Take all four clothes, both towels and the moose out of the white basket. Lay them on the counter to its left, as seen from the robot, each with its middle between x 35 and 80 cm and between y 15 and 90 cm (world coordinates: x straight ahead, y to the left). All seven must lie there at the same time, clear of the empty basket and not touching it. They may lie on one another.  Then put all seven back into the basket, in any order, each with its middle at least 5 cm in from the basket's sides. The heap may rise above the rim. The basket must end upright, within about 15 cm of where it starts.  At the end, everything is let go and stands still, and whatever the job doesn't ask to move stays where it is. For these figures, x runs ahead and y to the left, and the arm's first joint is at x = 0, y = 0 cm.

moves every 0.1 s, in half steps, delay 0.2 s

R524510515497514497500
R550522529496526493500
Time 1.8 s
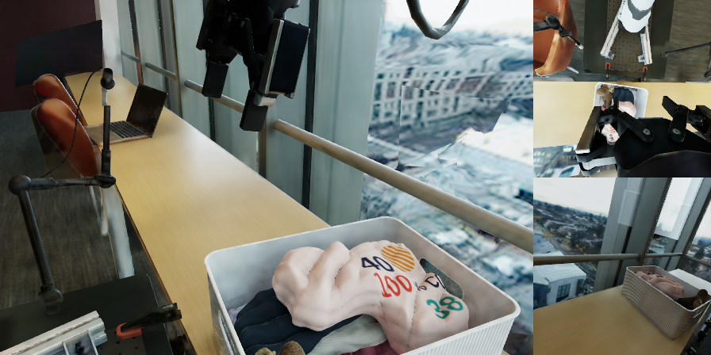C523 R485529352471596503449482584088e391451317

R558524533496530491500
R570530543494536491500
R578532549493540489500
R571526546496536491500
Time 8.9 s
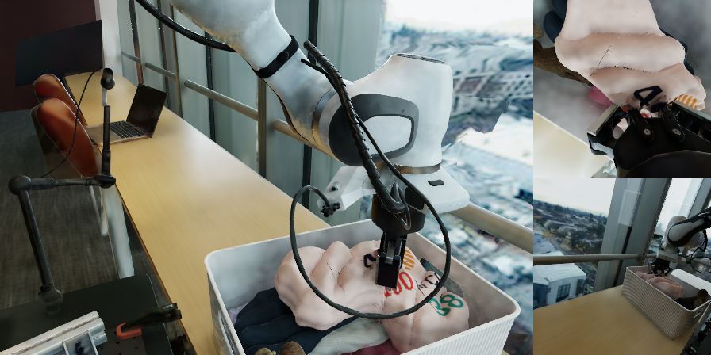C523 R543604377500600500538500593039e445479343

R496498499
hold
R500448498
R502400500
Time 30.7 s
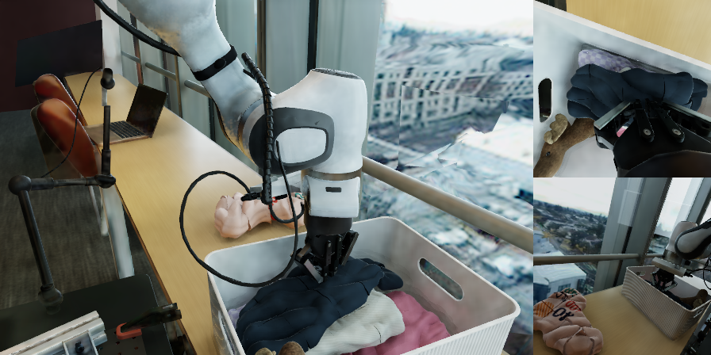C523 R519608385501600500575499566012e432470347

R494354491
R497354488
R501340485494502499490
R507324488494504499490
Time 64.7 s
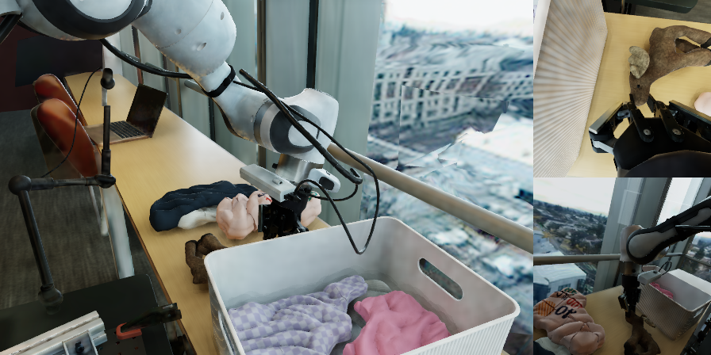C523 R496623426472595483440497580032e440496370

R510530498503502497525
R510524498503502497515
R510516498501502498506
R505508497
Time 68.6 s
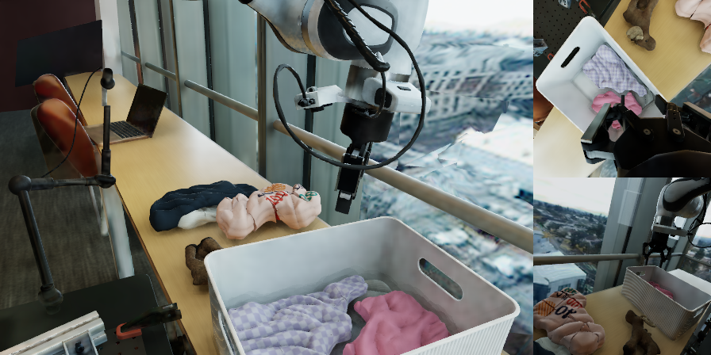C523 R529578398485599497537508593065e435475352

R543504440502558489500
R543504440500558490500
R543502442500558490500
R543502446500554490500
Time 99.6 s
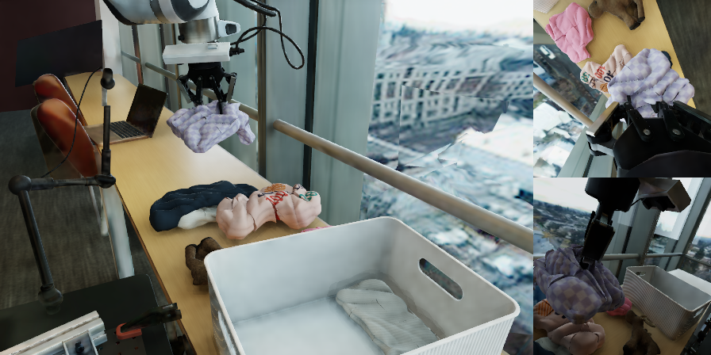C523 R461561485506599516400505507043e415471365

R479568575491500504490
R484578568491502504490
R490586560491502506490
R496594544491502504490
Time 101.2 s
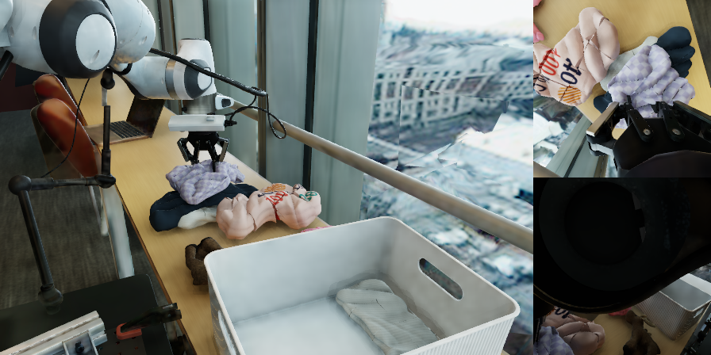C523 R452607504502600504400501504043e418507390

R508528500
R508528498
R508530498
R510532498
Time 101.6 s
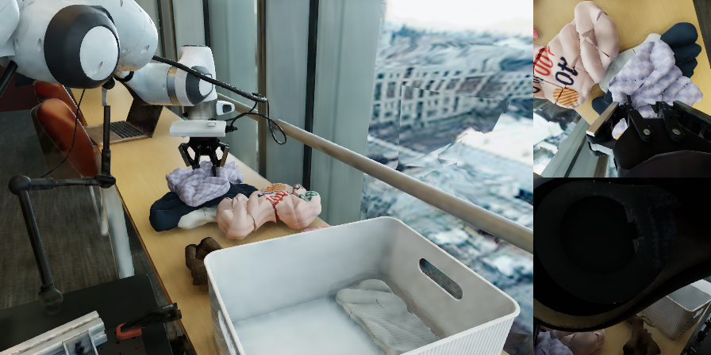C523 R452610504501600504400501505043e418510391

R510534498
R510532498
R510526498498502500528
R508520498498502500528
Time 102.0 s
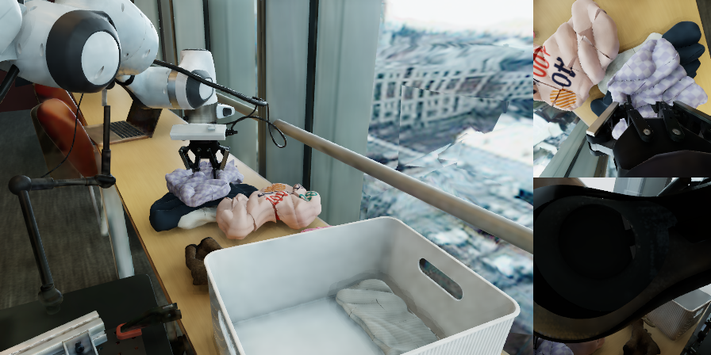C523 R452613504501600504400501505043e418512392

R508518498498502500528
R508516498498502500521
R510516498498502500511
R507514496
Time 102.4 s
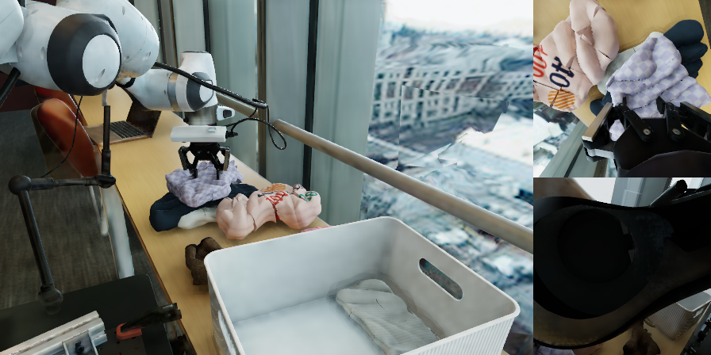C523 R452614504501600504400501505064e419513392

R505510497
R501504498
hold
R497496497
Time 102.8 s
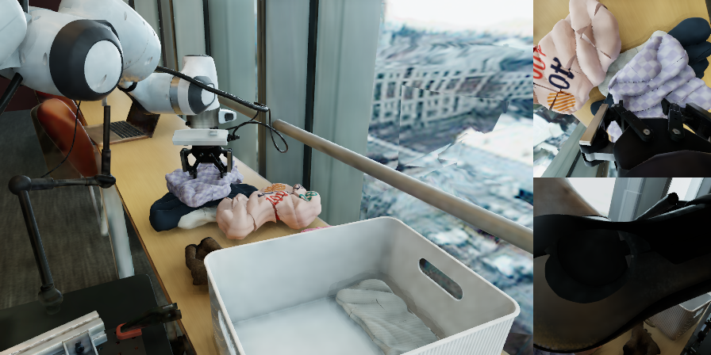C523 R453616504502600503400502505071e419514392

R497496497
R495496497
R495498497
R495498497
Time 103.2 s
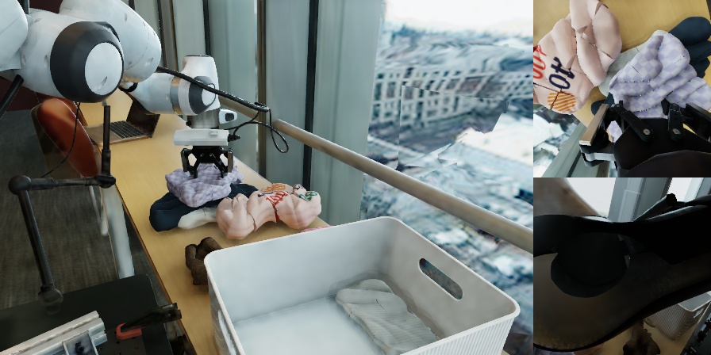C523 R454616504502600503400502505071e419515392

R497498497
hold
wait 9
R504450491500506502489
R510402483500512502489
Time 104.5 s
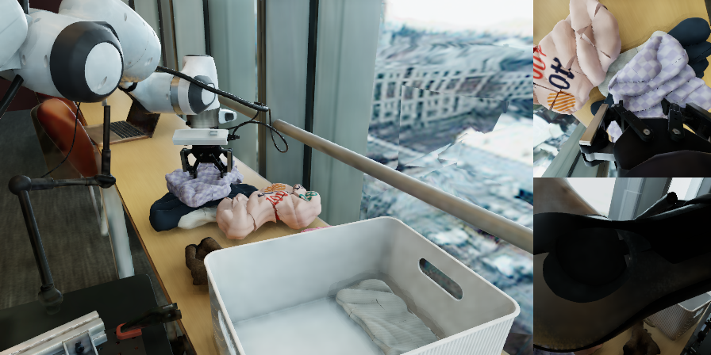C523 R453616504502600503400501505071e419514392

R525362467500518502491
R533342451498520500500
R546354429498520500500
R555374414498520500500
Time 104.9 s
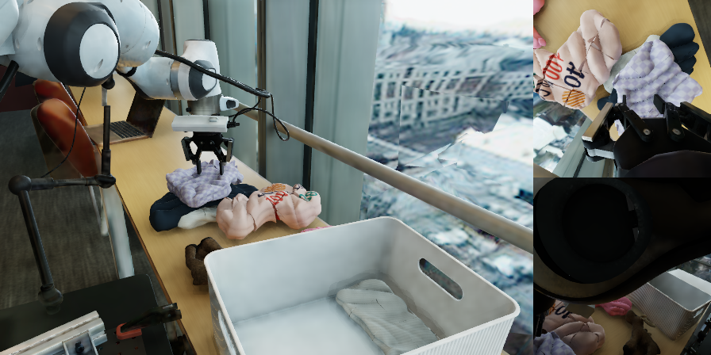C523 R455604503501600503401501511060e419507390

R560414409498520500500
R560444409498518500500
R555464414498514500500
R553478421498524500500
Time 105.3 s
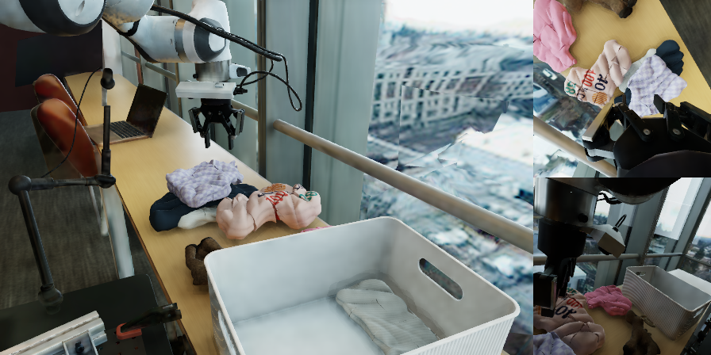C523 R464584493501600503402501522060e421492382

R554484425500532500500
R545488442502532500500
R548494445504528499500
R553496446506526499500
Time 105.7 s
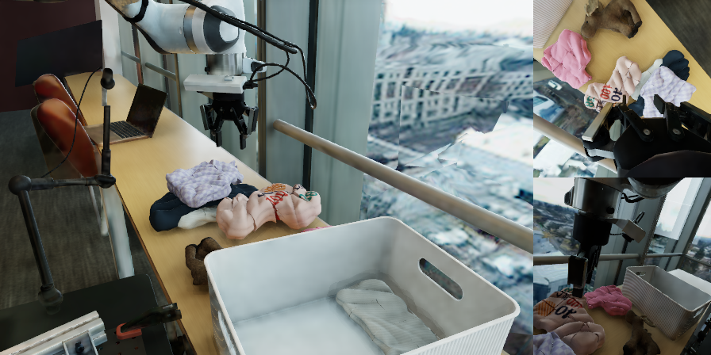C523 R473580480500600500406500534060e422484375

R557500447506524499500
R562500442505522497500
R564500441505520497500
R564500441505518497500
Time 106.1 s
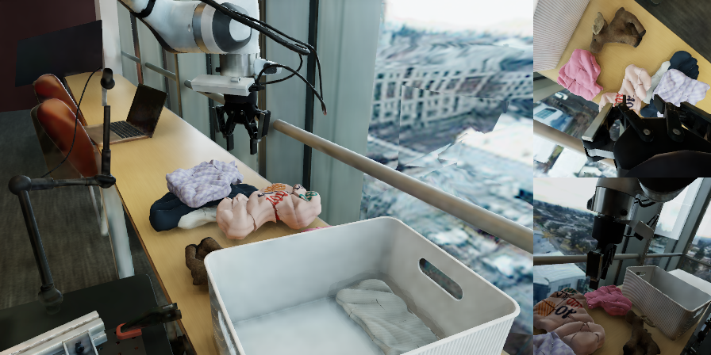C523 R481579469500600499412500547060e423480370

R564498441505516497500
R564498443505516497500
R566498443507516496500
R567498445507516496500
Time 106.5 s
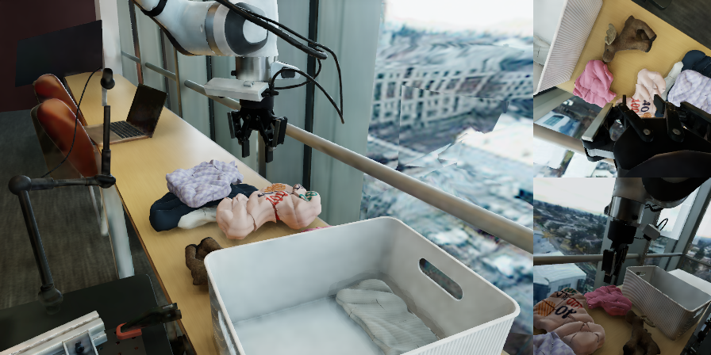C523 R490580458499600498417500556060e425477365

R567498445507516496500
R567498445505514497500
R567498447505514497500
R570498448505514497500
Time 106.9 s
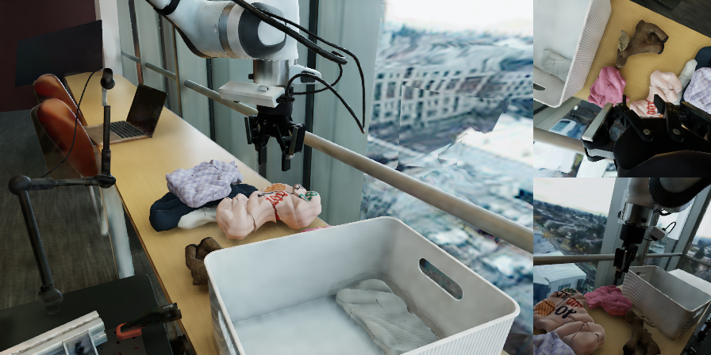C523 R499580446499600499423500564060e427474361

R570500448505512497500
R572500448505512495500
R574500447507512494500
R574498449507512494500
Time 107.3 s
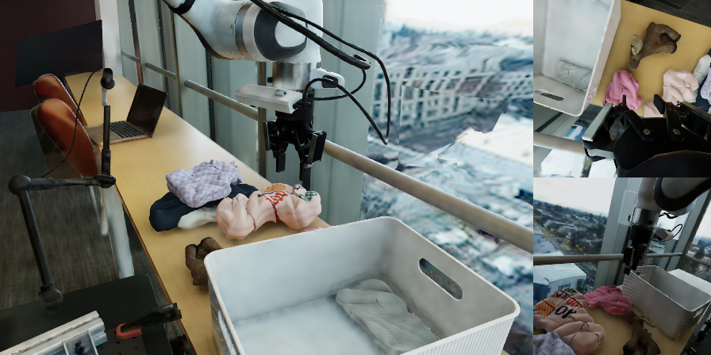C523 R509580435498600498429500571060e429473357

R574498449505512495500
R574498447505510495500
R574498449505510497500
R576498449505510497500
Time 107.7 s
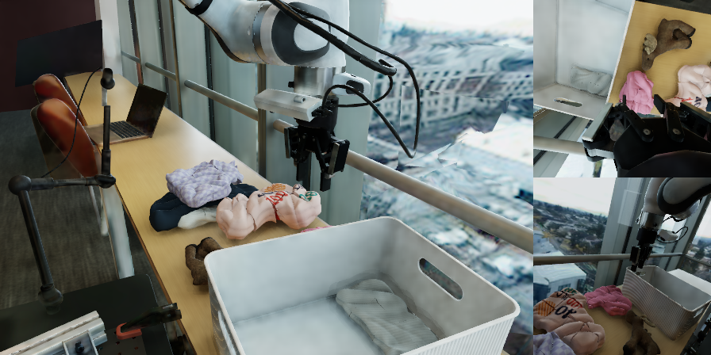C523 R518581423499600498437501577060e431473354

R578500448505510497500
R580500450505510495500
R583500451503510495500
R585500452503508495500
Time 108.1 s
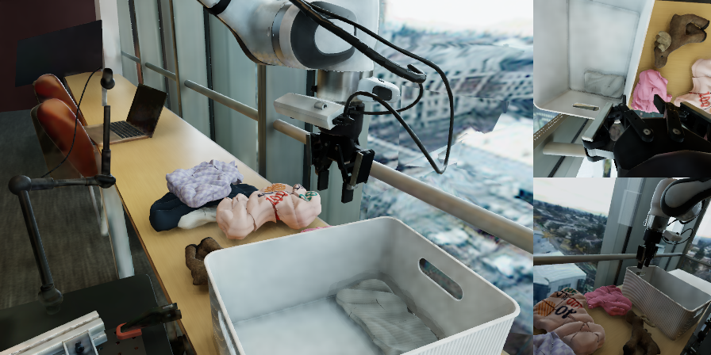C523 R527581412498600499444500583060e434473351

R588502456503508495500
R589506458503508497500
R585508461501508498500
R577508469501506498500
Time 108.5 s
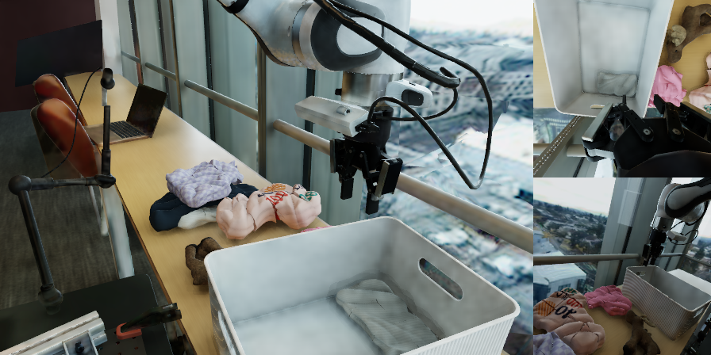C523 R535580400499600499451500587060e436473348

R569508479501504498500
R558508492
R551506498502498500500
R546506501500498500500
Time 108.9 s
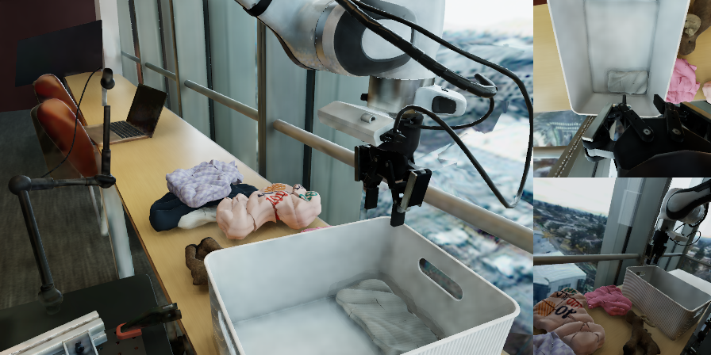C523 R543580392500600500458500591060e439475346

R544506502
R544506502
R542506504501496498500
R542506504
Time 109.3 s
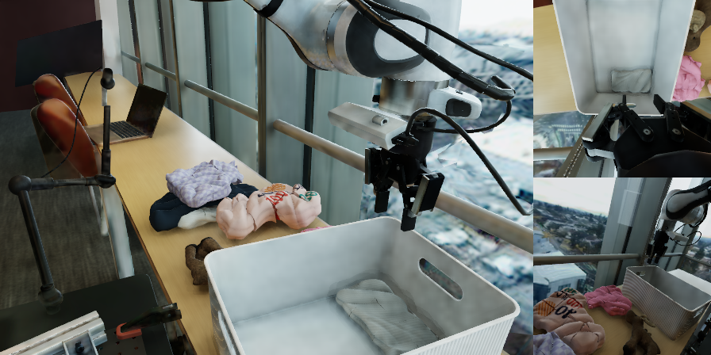C523 R546580389499600500460500592060e441477346

R540506503501496498500
R536506506
R533506510500494498500
R529506516500494498500
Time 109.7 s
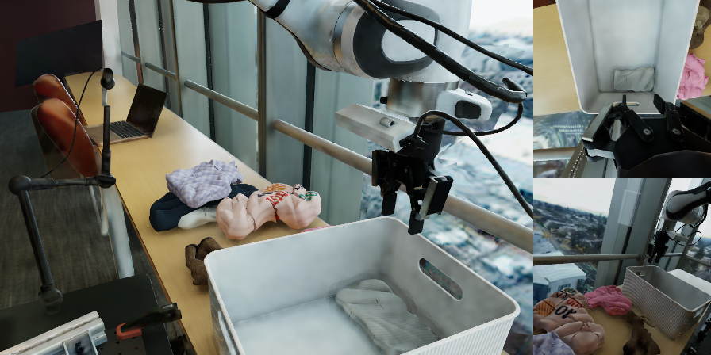C523 R548580387499600500462500592060e442477345

R527506518500492498500
R527506518500492498500
R527506518501492498500
R525504517501494498500
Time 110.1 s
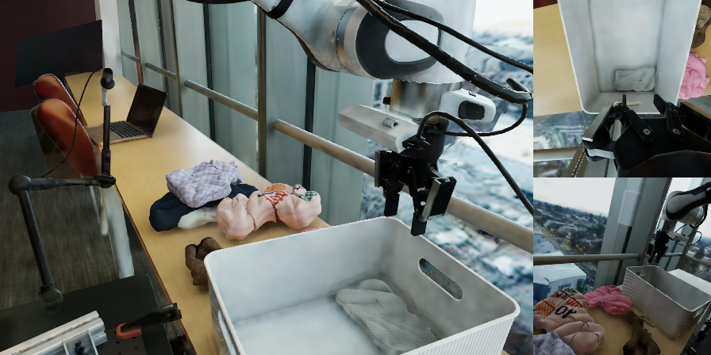C523 R549580386499600500462500593060e443478345

R522498515
R517492512
R510488508
R503490503
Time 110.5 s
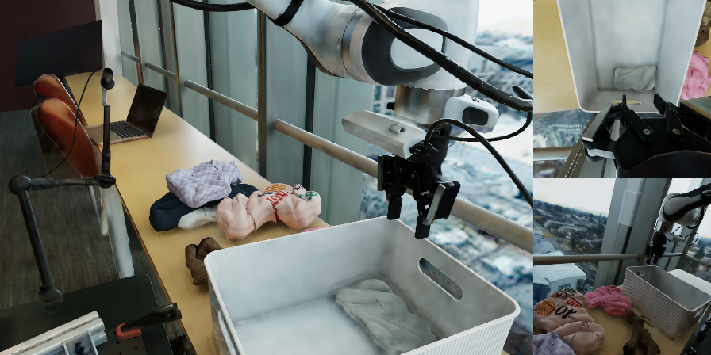C523 R551582388499600500460500592060e445481346

R498494500
R496498499
R495500497
R495500497
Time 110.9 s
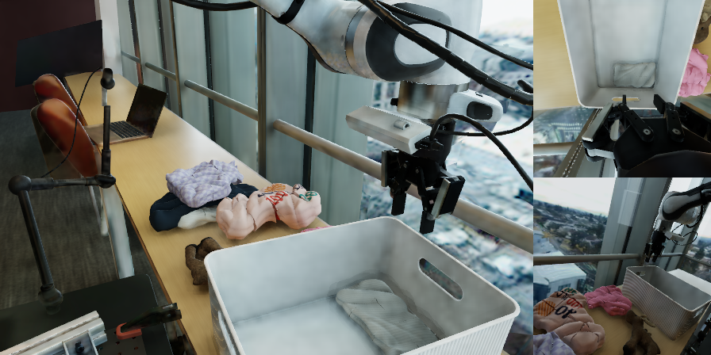C523 R553581389500600500459500591060e445481347

R495500497
R495500497
R495500497
R495500497
R495500497
R496500499
R496498499
R498496499
R498496500
R498496500
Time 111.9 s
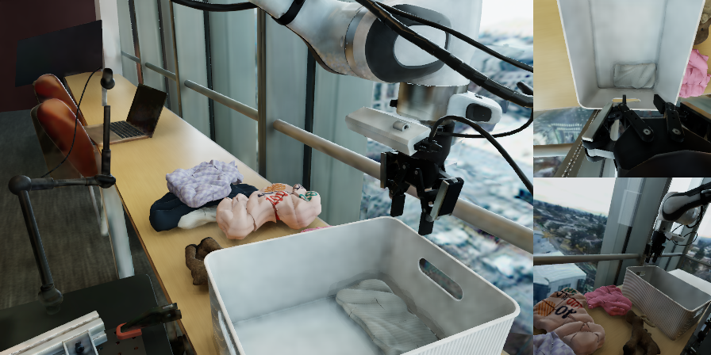C523 R552582389500600500459500591060e445481347

hold
hold
hold
hold
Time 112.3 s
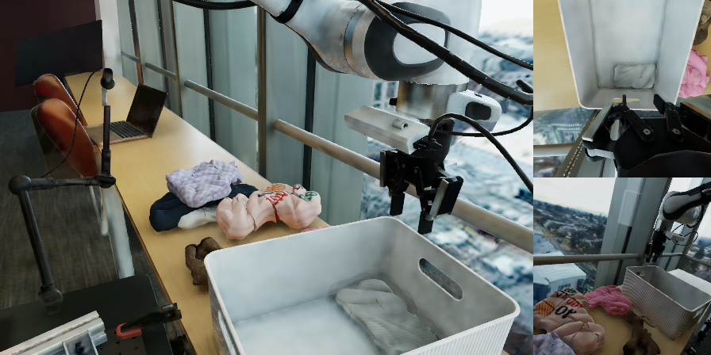C523 R552581388500600500459500591060e445481346

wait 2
R499530502
R497560503
R493586504
R495604505
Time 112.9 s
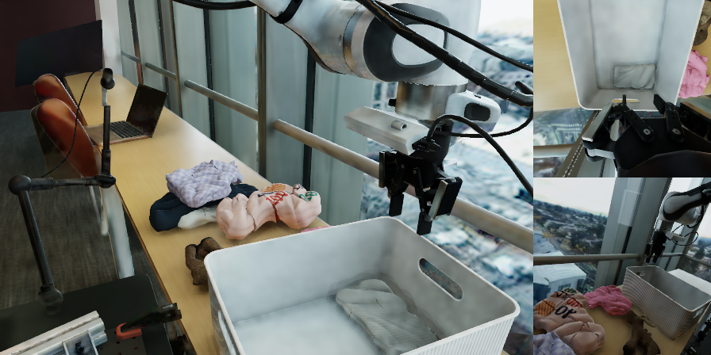C523 R551582388499600500459500591060e445481347

R496612507
R498612507500502498500
R500610508
R502606508
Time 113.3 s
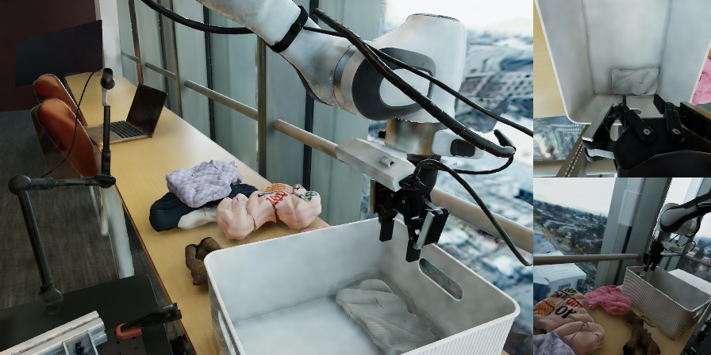C523 R549595388499600500459499591060e446483348

R504604507
R506606507
R508608508
R510608508
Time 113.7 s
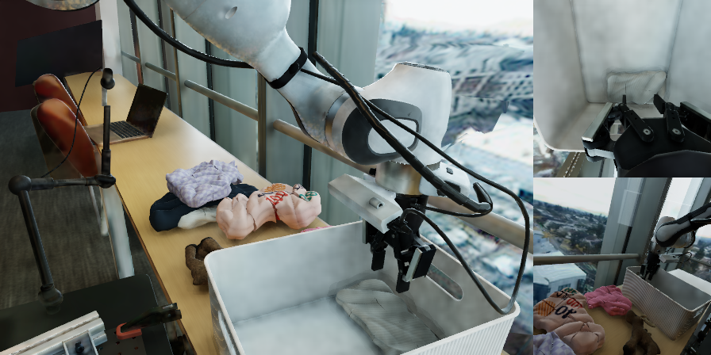C523 R547610388499600500459499591060e449488350

R512592507
R515576509
R519556510
R521544511
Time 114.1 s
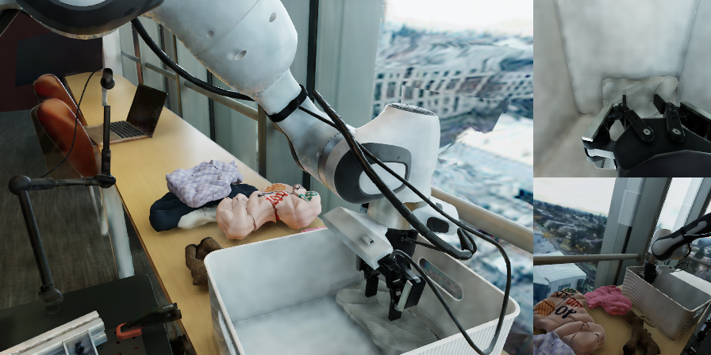C523 R545624388499600500459500591060e452495351

R521536511
R521534509
R521528509501504498460
R521522509501504498460
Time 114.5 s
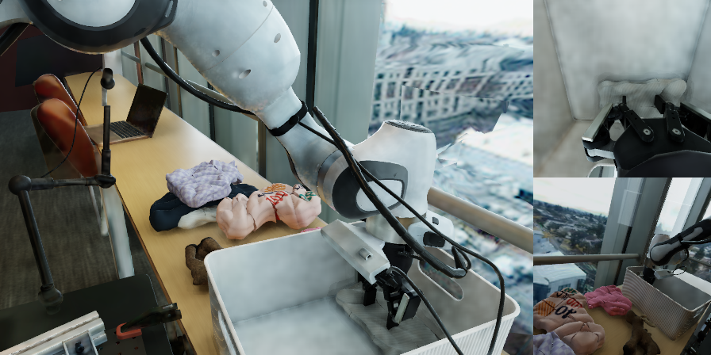C523 R545629388499600500460500591060e454498352

R521518509500502498460
R518514508500502498460
R518514508500502498464
R514514505500502500474
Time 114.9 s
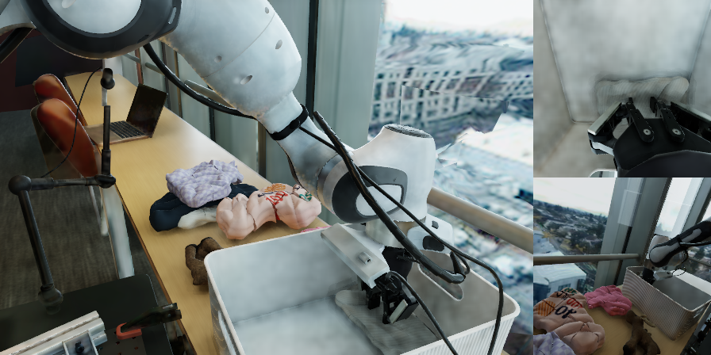C523 R546631389500600500460500592032e454499353

R509512504500502500483
R504510501500500500487
R501508498500500500488
R500508498499500502488
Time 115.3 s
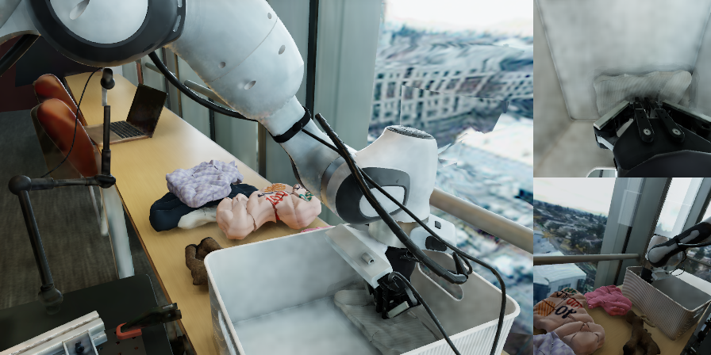C523 R548631390501600500461500592013e455501353

R497506497
R497506497
R497504497
R497504497
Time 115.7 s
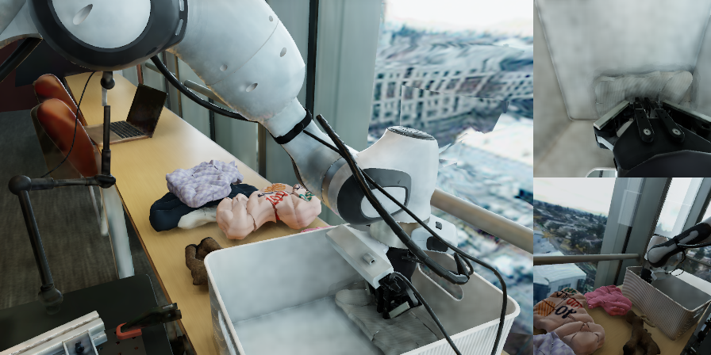C523 R548632390500600500461500592013e455502353

R488454493
R481406490
R472358486
R463318482
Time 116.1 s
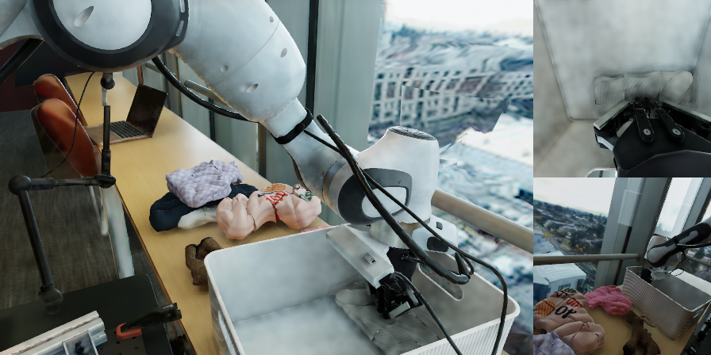C523 R548631390500600500461500592013e455501353

R458344479
R448340474
R441342471
R439332470
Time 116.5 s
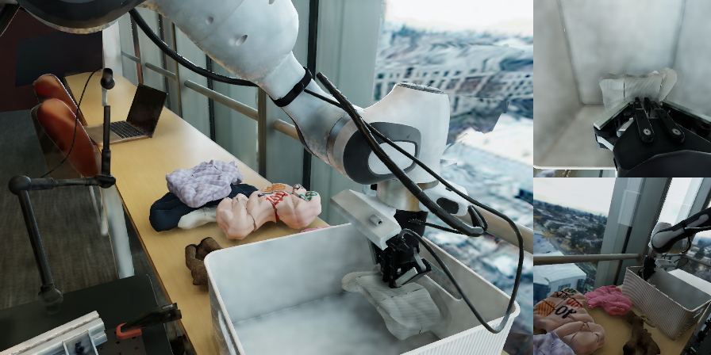C523 R549613391500600502461498592013e451491351

R446366472
R446358472
R446360472
R445350470
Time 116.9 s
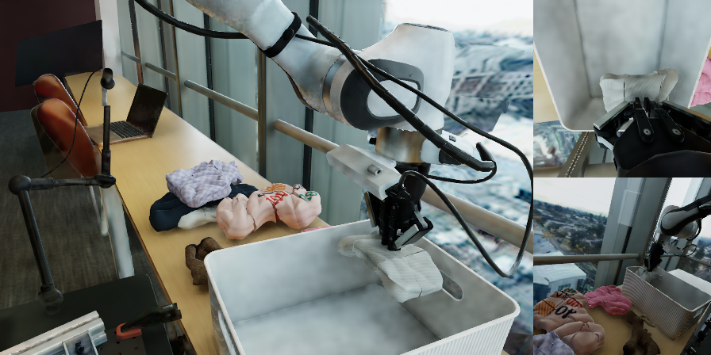C523 R546594389500600502461498592013e444481347

R450382473
R457420476
R462458478
R468482479
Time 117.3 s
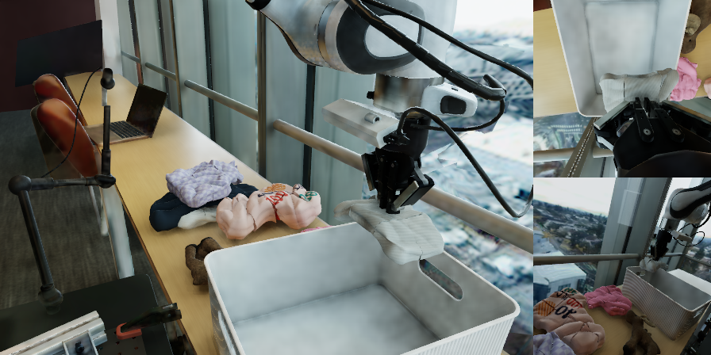C523 R543578388499600502461498592012e438474344

R471488482
R475484483
R478480487
R481482490
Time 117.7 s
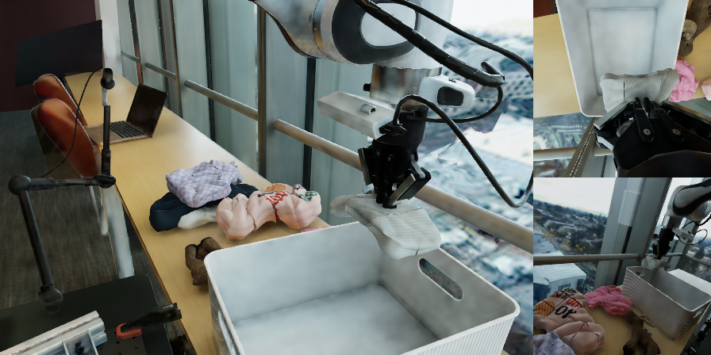C523 R541576387499600501461499592012e436471343

R488488493
R493496496
hold
R504506501
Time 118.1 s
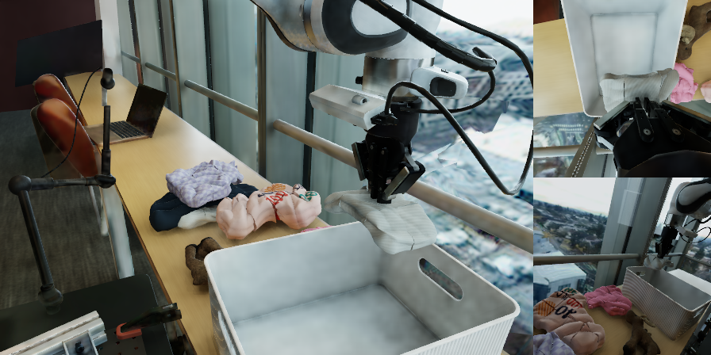C523 R538573386500600500461500592012e433469342

R507506502
R507504504
R509504504
R509504504
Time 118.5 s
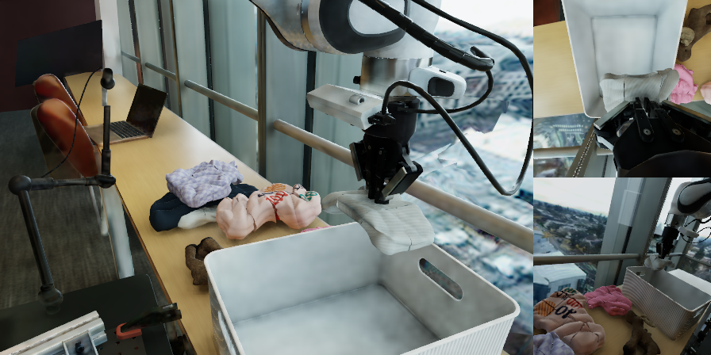C523 R537573385499600500461500592012e433468342

R509504504
R509504504
R509502504
R509502504
R507500504
R505500503
hold
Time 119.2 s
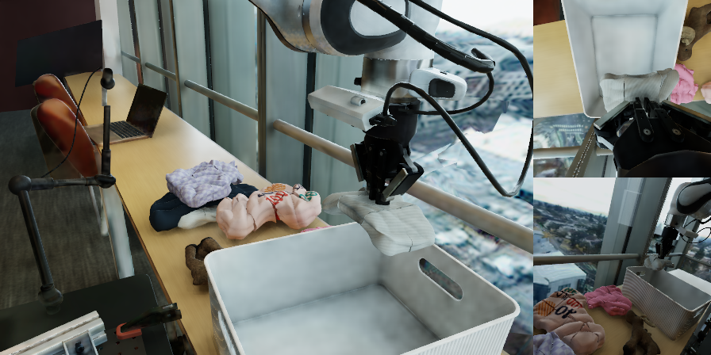C523 R538573385499600499461500592012e433469342

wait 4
R475490516
R452482532
R429474548
R410468553
